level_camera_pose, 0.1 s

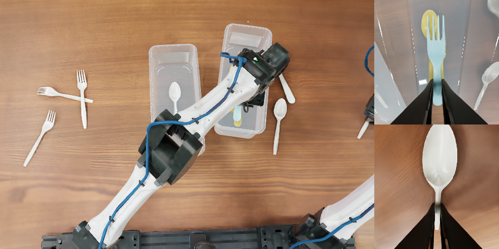R 555 886 298, -1 100 4, 83 3 -55, 8. L 169 846 342, 2 98 18, 99 1 -14, 14. Camera 899, 3 95 30, 100 -3 0
R639721325499600504583503445008 L542711336502598518599501486014

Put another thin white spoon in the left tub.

R639723324500600500583500444000 L542714335501599516599501487000
